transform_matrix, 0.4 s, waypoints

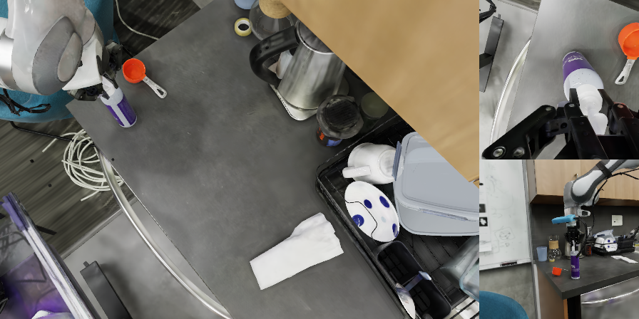R 424 326 167, -1 0 -100, 95 33 -1, 26. Camera 394 -145 952, 18 22 -96, 78 -63 0
matrix: -0.327 0.945 -0.006 0.424 0.945 0.327 0.003 0.326 0.005 -0.005 -1.000 0.167; gripper: 0.026

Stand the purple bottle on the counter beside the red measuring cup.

matrix: -0.328 0.945 -0.003 0.424 0.945 0.328 0.003 0.325 0.004 -0.002 -1.000 0.168; gripper: 0.071
